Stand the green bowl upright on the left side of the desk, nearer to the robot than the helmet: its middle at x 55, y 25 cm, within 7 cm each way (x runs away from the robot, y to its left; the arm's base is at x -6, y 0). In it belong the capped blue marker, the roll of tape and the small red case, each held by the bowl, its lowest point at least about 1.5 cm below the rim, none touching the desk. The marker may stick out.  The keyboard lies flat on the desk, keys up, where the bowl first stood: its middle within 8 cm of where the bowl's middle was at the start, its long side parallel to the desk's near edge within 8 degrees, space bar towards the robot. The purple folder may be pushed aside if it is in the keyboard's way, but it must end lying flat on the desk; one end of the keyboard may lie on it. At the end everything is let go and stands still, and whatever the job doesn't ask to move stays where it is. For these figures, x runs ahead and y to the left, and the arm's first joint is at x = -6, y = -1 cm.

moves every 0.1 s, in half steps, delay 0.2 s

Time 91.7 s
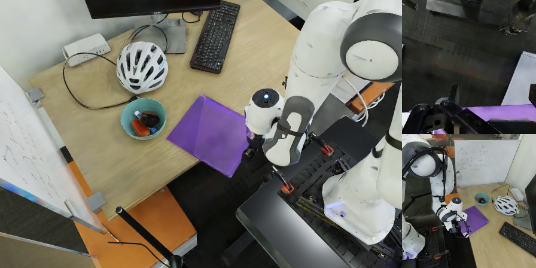C562 R550745361509599496440502420088e573576344

R493494500500490507500
R494492502501490509500
R492492503501492509500
R496492501500494507500
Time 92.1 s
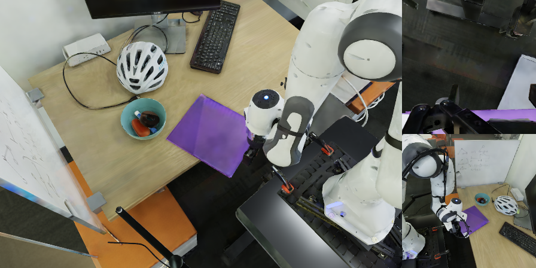C562 R550745360509599495442501418088e573576345

R502494499
R502494499
R500494497
R499494498
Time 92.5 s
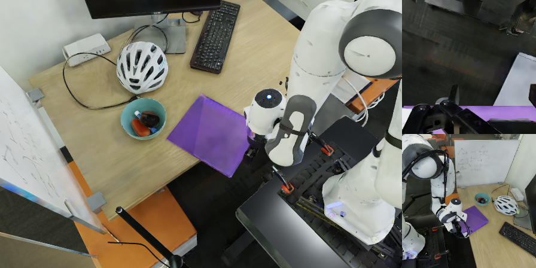C562 R549745361506600496445500417088e573576346

R499494498
R500494500
R500496500
hold
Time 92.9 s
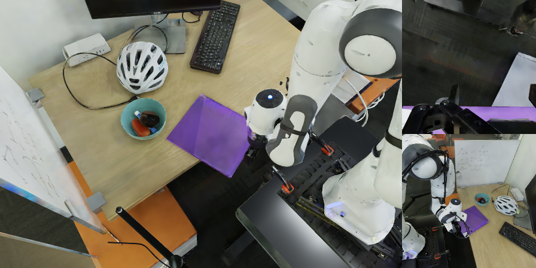C562 R549745360506600496445499416088e574576346

hold
hold
hold
hold
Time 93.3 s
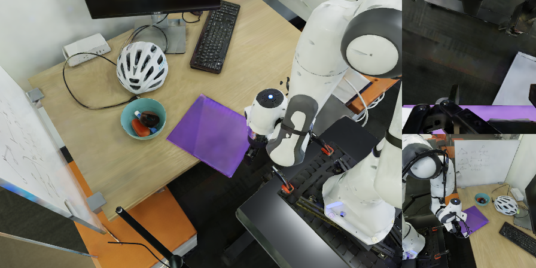C562 R549745360505600496445499416088e574576346

R500514503
R500528503
R491536509500498497500
R485544513
R475540520
R468534525
R467528526
R467524526
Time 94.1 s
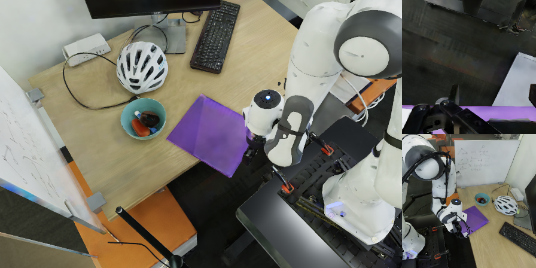C562 R548747361506600496445500416088e572578347

R469522522
R469522519
R478522513
R486522508
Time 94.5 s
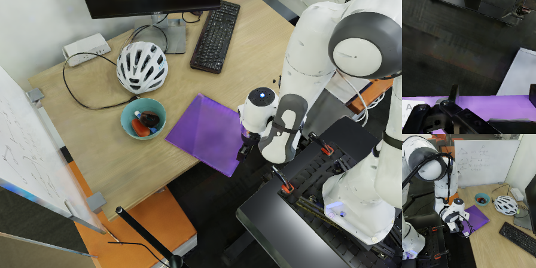C562 R544747365505600497446500416088e571579348

R492522503
R496522501
R497522500
R497520500
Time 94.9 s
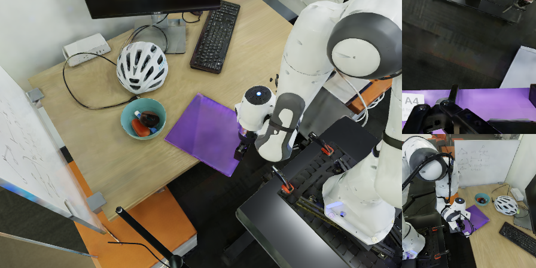C562 R542748366505600497446500416088e570580348

R497514500
R497508500
hold
hold
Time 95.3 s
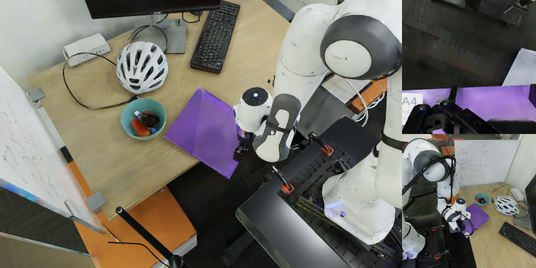C562 R542750366506600496446500416088e569581349

R500494500
R500494500
R500494500
R500494500
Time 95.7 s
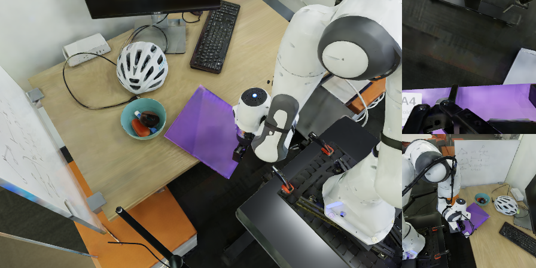C562 R542751366507600496446500416088e568582350

R500494500
R500494500
R500494500
R500494500
R502496499
R502496499
R503498498
R503498498
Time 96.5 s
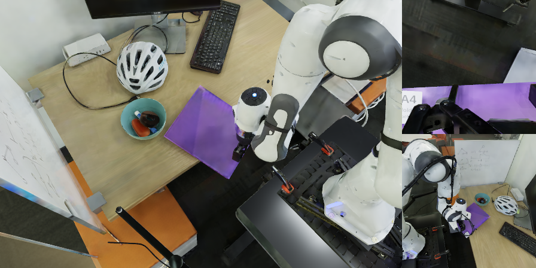C562 R541750366507600496446500416088e568582350

R503500498
R503500498
hold
hold
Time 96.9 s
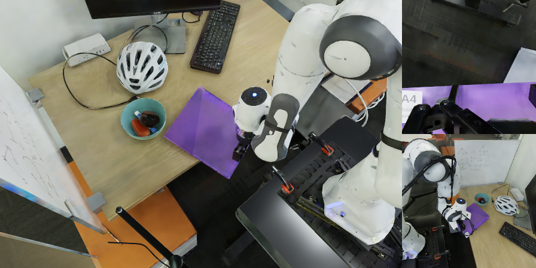C562 R541750366507600496446500416088e568582349

hold
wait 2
R501496502
R501492502
R501488502
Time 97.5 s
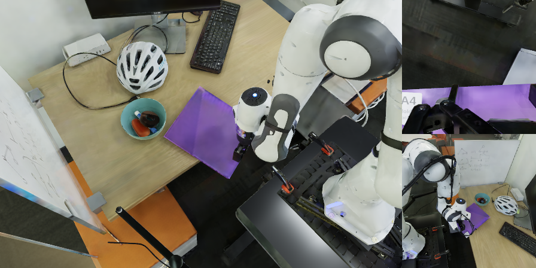C562 R542750366507600496446500416088e569582349

R501486502
R501486502
R500484500
R500480500
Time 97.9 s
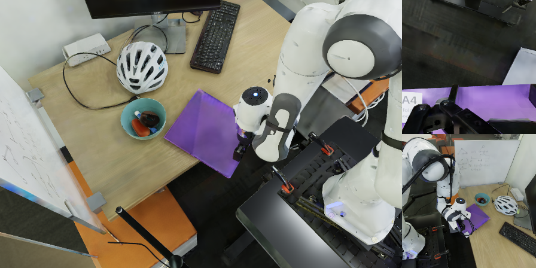C562 R542749366506600496446500416088e569581349

R500474500
R500468500
R502462499
R502470499
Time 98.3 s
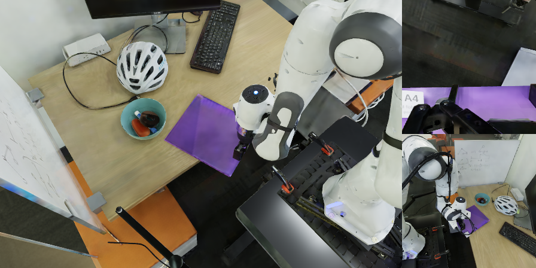C562 R541746366507600496446501416088e571578347

R503480500
R504490502
R504496502
R502498503
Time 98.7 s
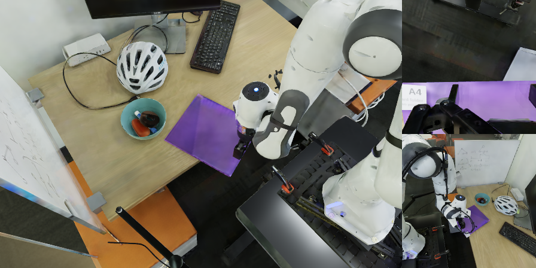C562 R541742365507600497446501416088e574575345

R502500503
R501498504
hold
hold
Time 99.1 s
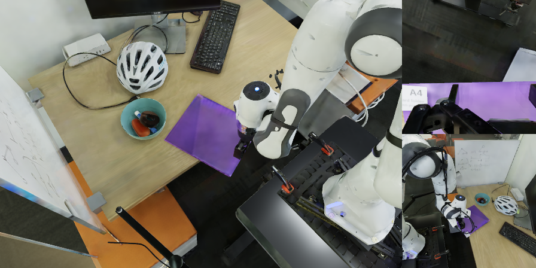C562 R542742365507600496446500416088e575575345

hold
hold
hold
hold
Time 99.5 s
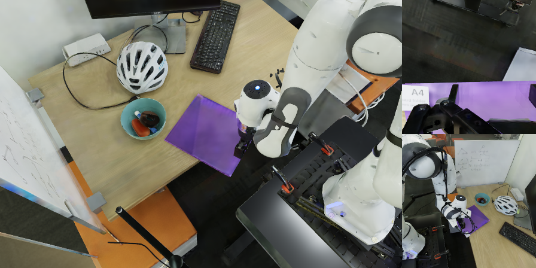C562 R542742366507600496446500416088e575575346

hold
R498492511
R495482521
R486466546504500502487
R478452569507500503487
R466448602513502505475
R456448626520502508485
R448452649526502509470
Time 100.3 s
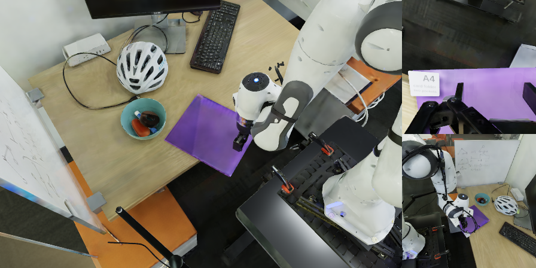C562 R539737372506600498445501416076e579573345

R443458659529500507478
R436464664532500507472
R432470665532502507481
R429486667533504506477
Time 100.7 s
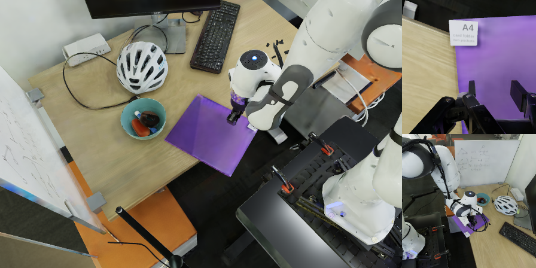C562 R533728394500599510444508417046e581572344

R425498672535504508487
R421514677536504509481
R418524679536504509489
R417534682536502509487
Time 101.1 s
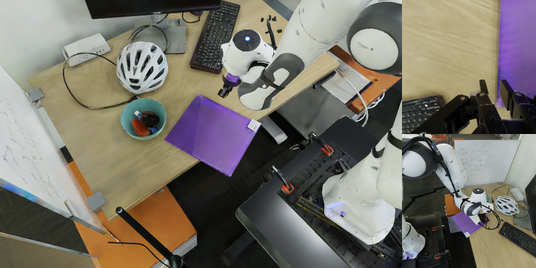C562 R524720418496597525442519420021e577575346

R416540683537502508494
R414546684538502510491
R411550684538500510500
R410554682538500510494
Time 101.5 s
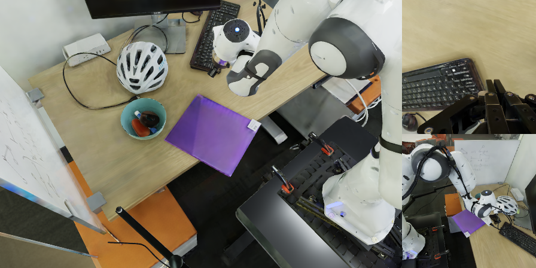C562 R515720444492591541439528426006e567585352

R409558683538500510500
R408560676537500511500
R408562669535498512500
R415562644532496512500
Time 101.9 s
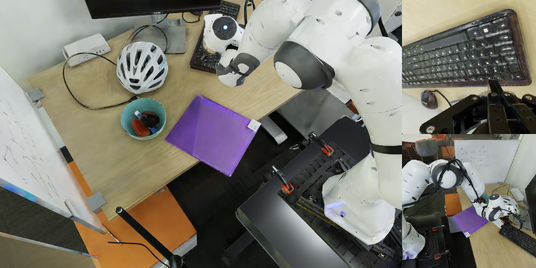C562 R507722470490583555436537433001e558602359

R423560627530496511500
R433554593524496510500
R439548567519494509500
R450542537512494506500
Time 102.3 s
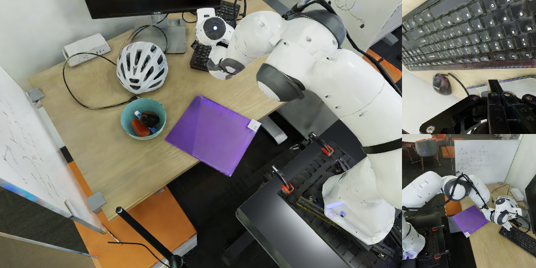C562 R500726491489574566434544439001e554621366

R459534519508494504500
R469530505507496503500
R474528498
R478528493
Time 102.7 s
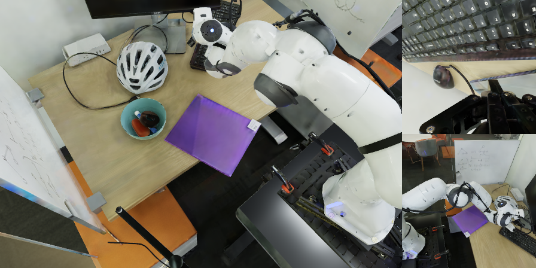C562 R496729498486571570433545441001e554631370

R479530490
R483526490
R487518492
R492508496
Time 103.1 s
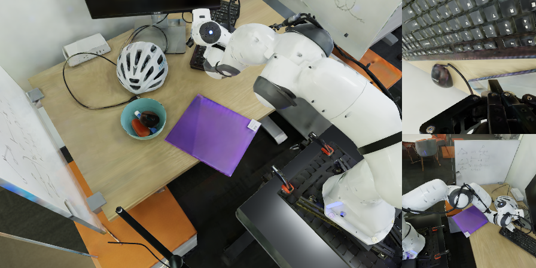C562 R494730498486570570433546441001e554634370

hold
R501494502
R503494500
R503496500
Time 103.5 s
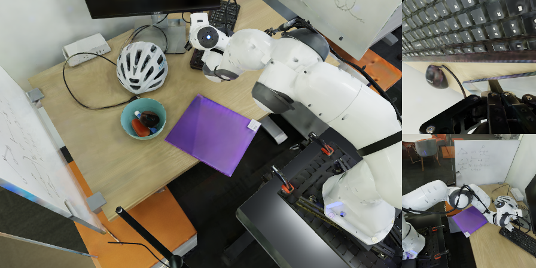C562 R493733497485569571434546441001e553637369

hold
hold
hold
hold
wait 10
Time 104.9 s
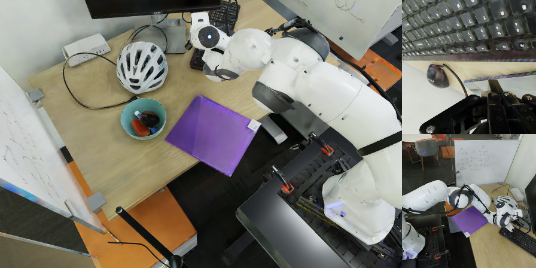C562 R493732498485569571434546441001e553637369

hold
hold
hold
hold
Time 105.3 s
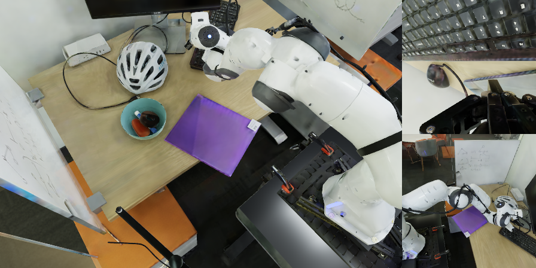C562 R493732498485569571433546441001e553636369

hold
R500506507
R500512517
R500524534
R497534551
R494546561
R490556563
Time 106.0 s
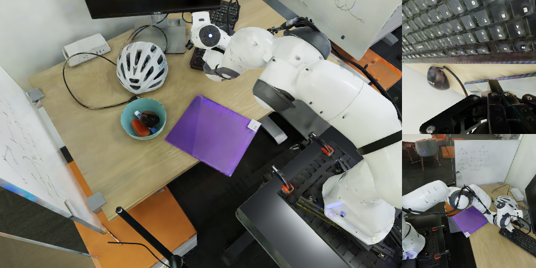C562 R494733499485570570433545441001e555638371

R487558548
R486556532
R483542517
R480530507
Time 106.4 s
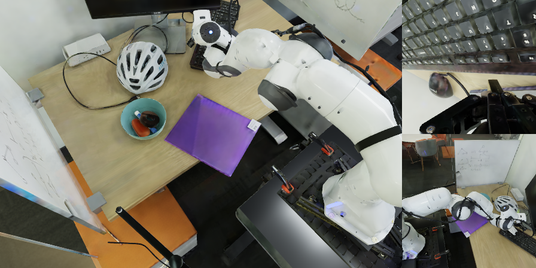C562 R495737506486570570433545441001e560646376

R488518501
R498514497
R509514489499496498500
R521516481
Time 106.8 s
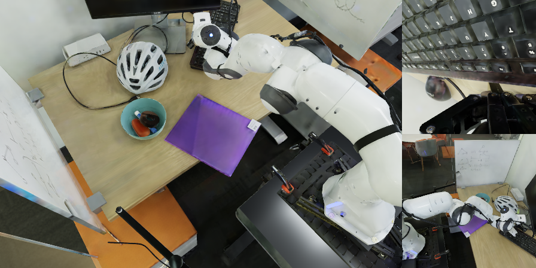C562 R495741508485569570433545441001e563653377

R531518471499492496500
R538518464497488492500
R548518457495488486500
R554520452493488483500
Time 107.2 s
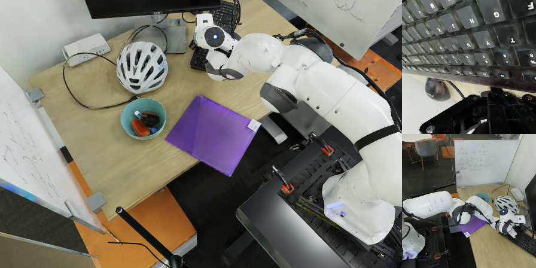C562 R496741507482569571434545440001e563651377

R550522456494492485500
R550522456494494487500
R548524457494496487500
R547526460494498487500
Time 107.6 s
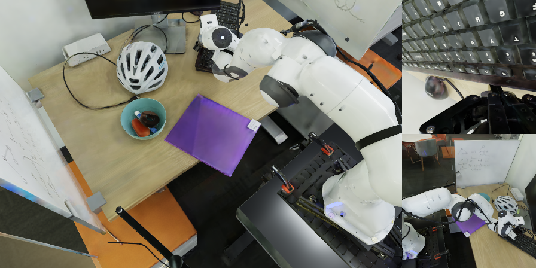C562 R500741504479569569439547436001e561644377

R545526464495498489500
R545528466495500489500
R544528469495500489500
R545530471496500488500
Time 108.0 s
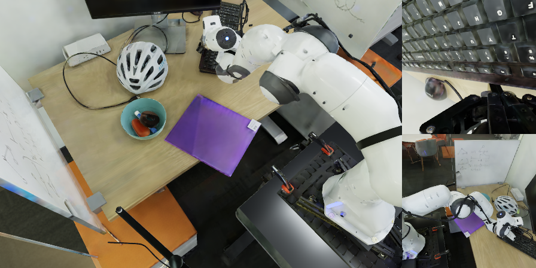C562 R503740501479570569441547434001e560640376

R547530472496500488500
R543530475498500490500
R540530480496502491500
R536530482496502491500
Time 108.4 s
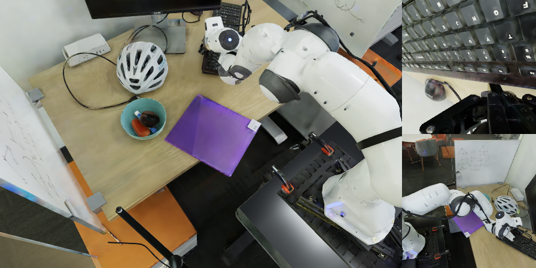C562 R505740499478570568442547433001e560637376

R535530483496502491500
R533530484496502491500
R531530485496502491500
R531530485496502491500
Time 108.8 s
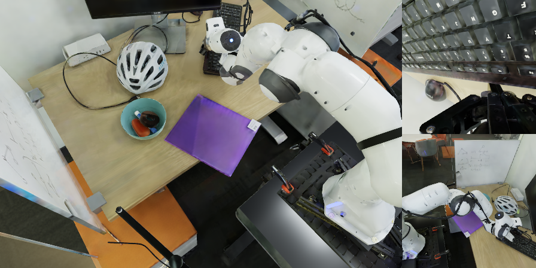C562 R506740498478570568443547433001e559636375

R530530487496502491500
R528530488496504491500
R529530489496504491500
R529530489496504491500
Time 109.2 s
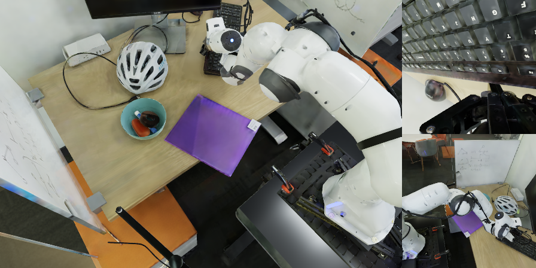C562 R506740498478570568443547433001e559636375

R529530489496504491500
R528530491496504491500
R516528491496504491500
R504526495496504491500
R487524506497504492500
R470518521497502495500
R476516549500502500500
R483510580503498505500
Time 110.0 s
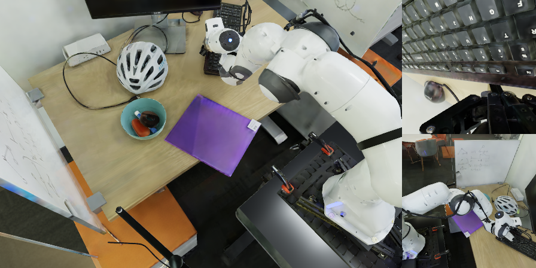C562 R506741497480571567444548433001e559636375

R496504603506498508500
R506502613508496511500
R505502601510496510500
R501502585509498509500
